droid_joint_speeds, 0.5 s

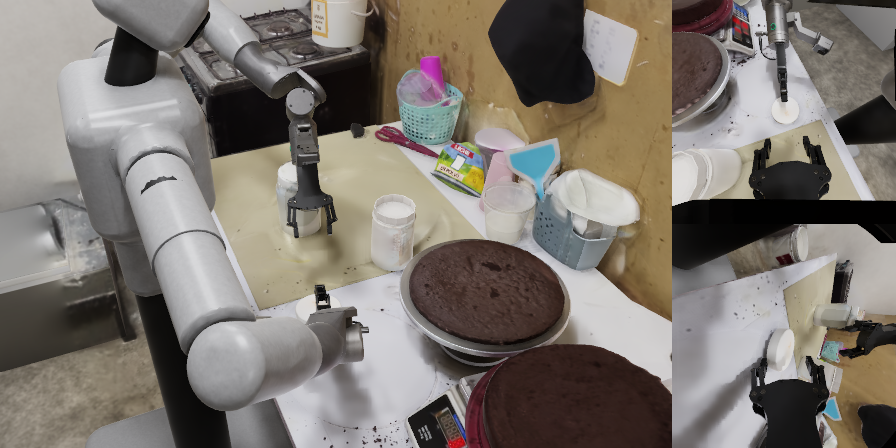R joints 13 85 -62 -115 -56 -24 -13, 246 -159 47, 20 80 -57, 14 55 82, 71. L joints -91 46 111 -114 -56 18 -36, 285 -22 134, -17 -69 -70, -97 25 -1, 59. Camera -55 -967 930, 30 73 -61, 92 -38 0

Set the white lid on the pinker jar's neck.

[0.01, 0.18, 0.01, -0.05, 0.20, -0.08, 0.15, 0.11, 0.02, 0.00, 0.00, -0.02, -0.01, 0.02, 0.06, 0.18]
